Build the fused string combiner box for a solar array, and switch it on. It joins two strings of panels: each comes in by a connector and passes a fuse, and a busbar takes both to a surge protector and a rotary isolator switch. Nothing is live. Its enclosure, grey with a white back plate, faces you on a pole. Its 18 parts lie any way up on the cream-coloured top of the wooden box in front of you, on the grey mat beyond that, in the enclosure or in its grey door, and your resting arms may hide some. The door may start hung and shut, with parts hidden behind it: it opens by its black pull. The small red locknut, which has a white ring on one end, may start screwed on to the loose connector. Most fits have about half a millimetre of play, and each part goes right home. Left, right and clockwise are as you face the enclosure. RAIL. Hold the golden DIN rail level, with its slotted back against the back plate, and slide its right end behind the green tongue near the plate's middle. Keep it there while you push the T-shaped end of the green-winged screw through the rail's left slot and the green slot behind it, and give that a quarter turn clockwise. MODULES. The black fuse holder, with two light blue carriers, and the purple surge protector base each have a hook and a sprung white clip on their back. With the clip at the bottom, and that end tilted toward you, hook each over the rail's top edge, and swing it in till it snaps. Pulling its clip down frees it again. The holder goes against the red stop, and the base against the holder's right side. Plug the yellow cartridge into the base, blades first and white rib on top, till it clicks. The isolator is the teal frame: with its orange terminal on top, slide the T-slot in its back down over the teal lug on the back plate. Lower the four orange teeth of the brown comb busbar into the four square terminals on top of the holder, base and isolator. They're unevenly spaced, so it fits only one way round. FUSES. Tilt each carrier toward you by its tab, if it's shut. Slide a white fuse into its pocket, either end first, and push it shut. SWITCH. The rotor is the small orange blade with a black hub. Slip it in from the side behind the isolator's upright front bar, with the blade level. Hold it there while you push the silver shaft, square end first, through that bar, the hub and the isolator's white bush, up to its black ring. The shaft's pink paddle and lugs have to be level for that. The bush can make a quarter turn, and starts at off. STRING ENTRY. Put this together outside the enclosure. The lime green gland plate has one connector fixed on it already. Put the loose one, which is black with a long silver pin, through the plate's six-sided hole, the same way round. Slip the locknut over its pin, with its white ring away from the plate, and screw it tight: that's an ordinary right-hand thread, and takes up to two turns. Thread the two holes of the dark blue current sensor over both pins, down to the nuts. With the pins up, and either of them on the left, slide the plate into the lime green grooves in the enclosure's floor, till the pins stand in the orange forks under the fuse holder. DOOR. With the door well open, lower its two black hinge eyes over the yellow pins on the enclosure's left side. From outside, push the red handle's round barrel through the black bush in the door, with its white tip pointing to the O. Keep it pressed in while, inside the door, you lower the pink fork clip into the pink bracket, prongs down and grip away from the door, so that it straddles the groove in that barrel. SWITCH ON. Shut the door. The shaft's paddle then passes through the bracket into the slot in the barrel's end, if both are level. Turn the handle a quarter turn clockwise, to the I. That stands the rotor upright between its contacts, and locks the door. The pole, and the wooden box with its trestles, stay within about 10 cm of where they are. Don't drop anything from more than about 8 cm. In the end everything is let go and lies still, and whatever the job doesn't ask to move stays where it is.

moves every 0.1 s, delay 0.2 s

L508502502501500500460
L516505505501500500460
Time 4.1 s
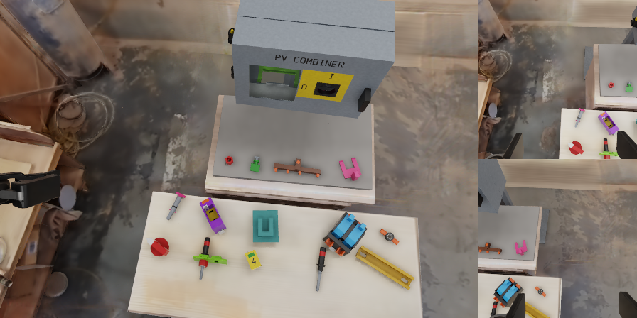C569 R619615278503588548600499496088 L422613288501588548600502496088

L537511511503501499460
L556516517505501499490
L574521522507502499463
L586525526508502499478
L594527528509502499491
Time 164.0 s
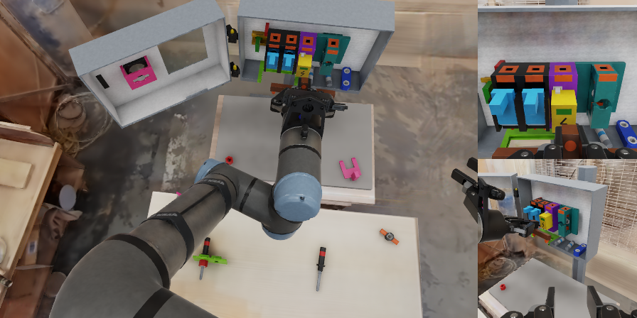C569 R590642300451541577584500554034 L530662357514531594599499485017

L496469508515500497490
L497471508514500498490
L497473508513500498490
L498475508512500498490
L498478508510500498490
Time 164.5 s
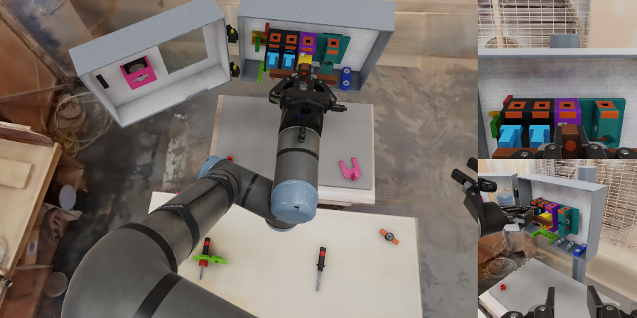C569 R590642300451541577584500554034 L529652360514515598599499486017

L499480509509500498490
L499482510508500499490
L499484511507500499490
L500486512506500499490
L500487512506500499490
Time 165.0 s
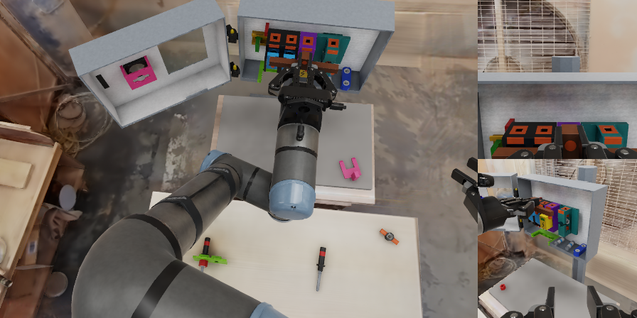C569 R590642300451541577584500554034 L528646362514504599599499486017

L501490514505500499490
L501492515504500499490
L502494516
L502496518
L503497520
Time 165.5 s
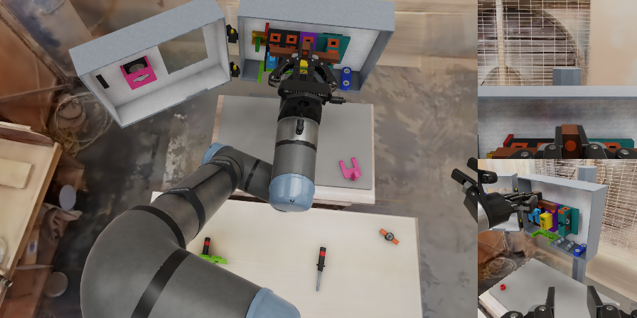C569 R590642300451541577584500554034 L528642366514498599599499486017

L503498522
L504499524
L504499526
L504499525
L504499524
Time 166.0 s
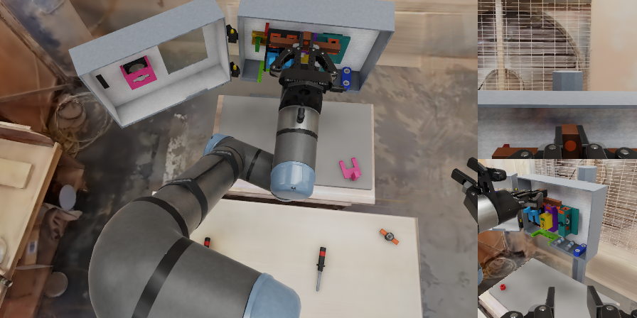C569 R590642300451541577584500554034 L529642371514498599599499486017

L503499520
L502499516
L501499511
L501499507
L500499504
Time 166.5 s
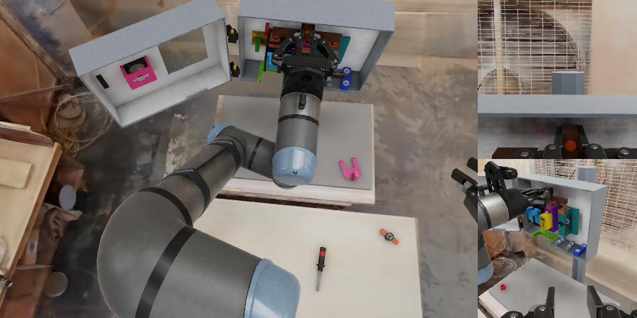C569 R590642300451541577584500554034 L530642378514498599599499486017

L500499502
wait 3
L500501501
L501503501
L501505501
L501506501
L500505500
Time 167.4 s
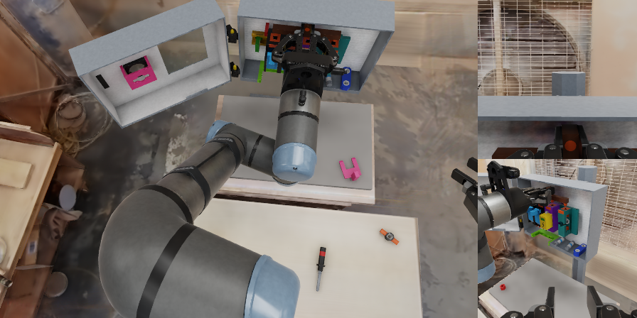C569 R590642300451541577584500554034 L530642379514498599599499486017

L500505500
L500504499
L500504499
L500504499
L500504499
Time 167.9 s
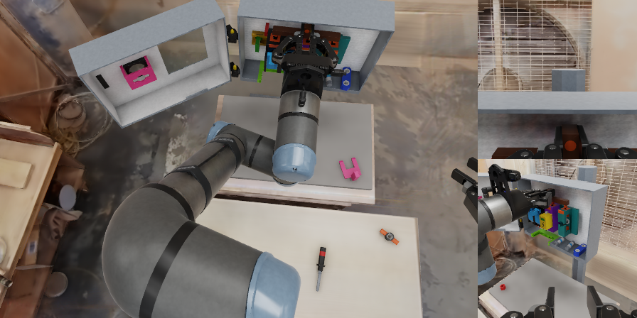C569 R590642300451541577584500554034 L530644379514498599599499486017

L500504500
L500504500
L500504500
L500505500
L500505500
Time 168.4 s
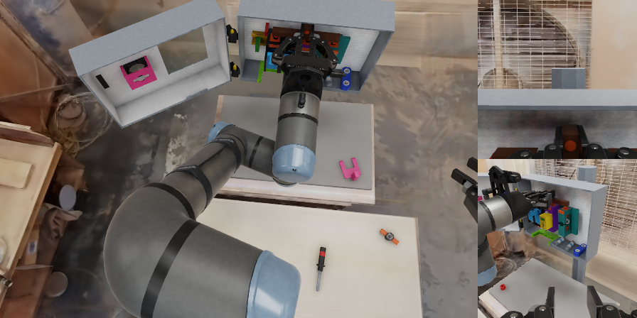C569 R590642300451541577584500554034 L530644379514497599599499486017

L500505499
L500505499
L500505500
L500505500
L500505500
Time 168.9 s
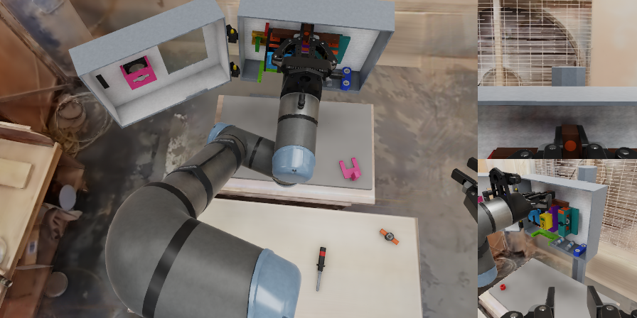C569 R590642300451541577584500554034 L530645379514497599599499486017

L500505500
L501504500
L500503499
L500502499
hold
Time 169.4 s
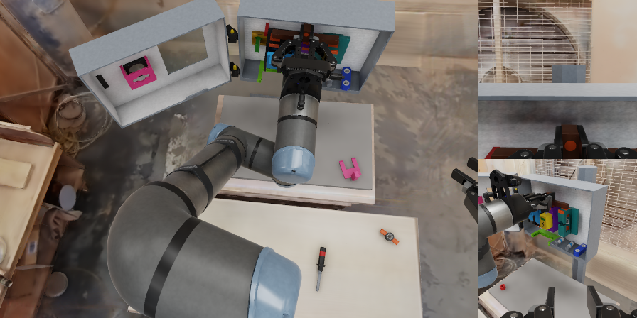C569 R590642300451541577584500554034 L530646380514497599599499486017

hold
L500501499499500500514
L500501499499499500508
L500500499500499500508
L500500500500500501508
L501499500500500500506
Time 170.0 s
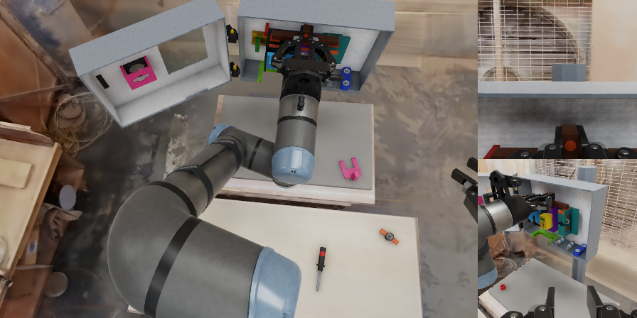C569 R590642300451541577584500554034 L530647379514498599599499486019

hold
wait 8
L499500495
L498500490
L496500476
L493501464
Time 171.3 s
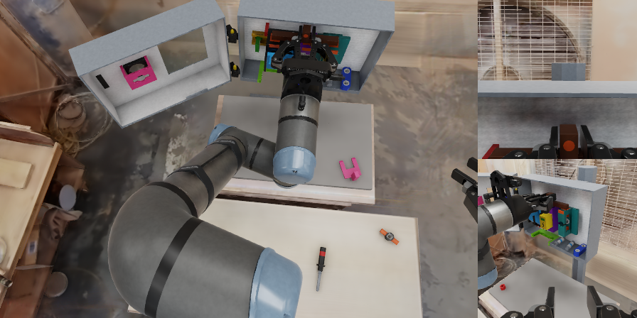C569 R590642300451541577584500554034 L530647379514498599599499486025

L490502454498500501500
L487503448496500501500
L479507453487500503500
L472510459478500505500
L466514469470500506506
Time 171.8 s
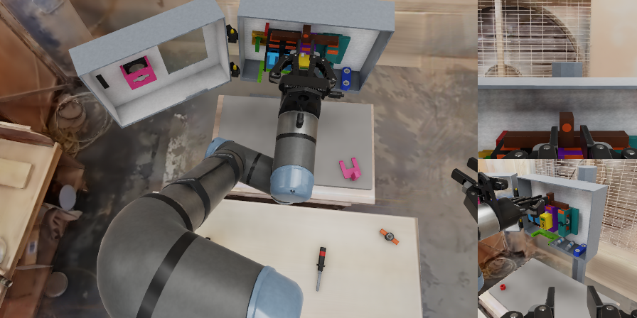C569 R590642300451541577584500554034 L529647369514499599599499486025

L462517476464501507506
L466517488467501506506
L472516499471500505506
L482513511480500504500
L491510521487500502500
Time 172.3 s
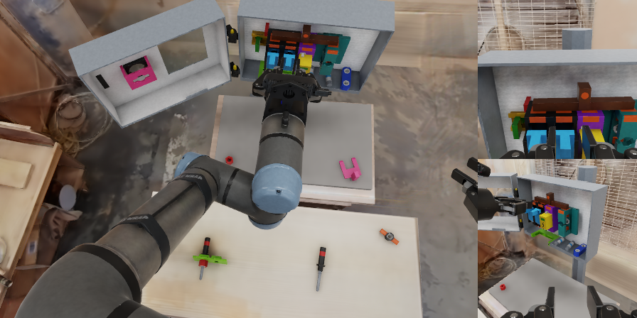C569 R590642300451541577584500554034 L520650360514528595599500485030

L496506523493500501500
L499504522497500501500
L500504516
L500504510
L500503506
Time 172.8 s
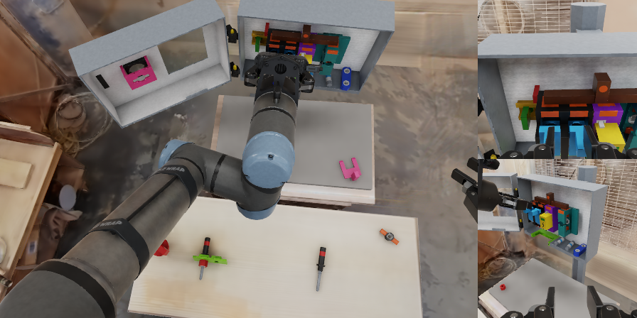C569 R590642300451541577584500554034 L517652366514541590599500485031

L500503503
L499503502
L499503501
L499502501
hold
